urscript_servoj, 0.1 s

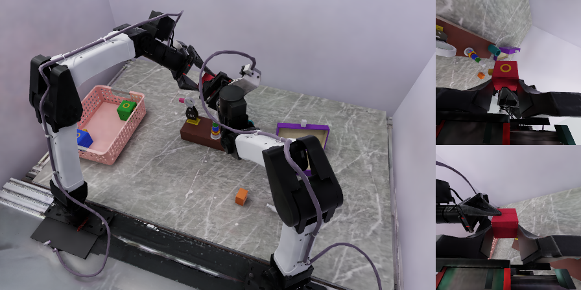R joints 41 99 58 40 15 38, 413 25 240, 90 44 0, 35 -71 -61, 54. L joints -15 110 103 -43 35 -69, 426 59 245, 36 -70 -62, 48 -43 77, 54. Camera -211 -204 799, 59 21 -78, 33 -95 -1
servoj([0.7180, 1.7281, 1.0203, 0.6955, 0.2616, 0.6589]) # right
rq_move(99) # right
servoj([-0.2662, 1.9220, 1.8027, -0.7517, 0.6116, -1.2102]) # left
rq_move(99) # left

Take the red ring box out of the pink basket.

servoj([0.7180, 1.7298, 1.0203, 0.6999, 0.2615, 0.6580]) # right
rq_move(218) # right
servoj([-0.2659, 1.9220, 1.8036, -0.7517, 0.6107, -1.2091]) # left
rq_move(218) # left
